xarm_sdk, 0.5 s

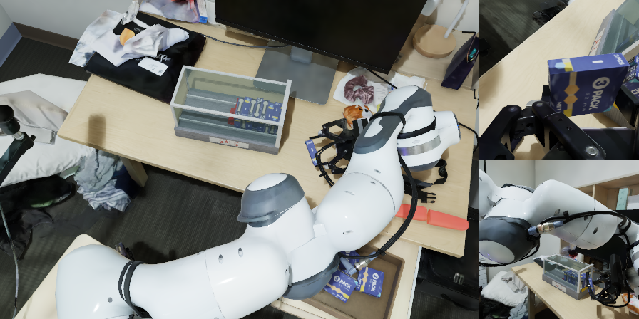R 586 -201 128, -23 79 -57, 72 53 45, 68. Camera 49 -212 1122, 39 17 -90, 40 -92 0
arm.set_servo_cartesian([585.9, -201.1, 127.8, 141.7, -43.9, 155.0])
arm.set_gripper_position(663)

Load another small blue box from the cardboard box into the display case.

arm.set_servo_cartesian([627.5, -185.9, 121.1, 148.5, -54.8, 130.0])
arm.set_gripper_position(656)
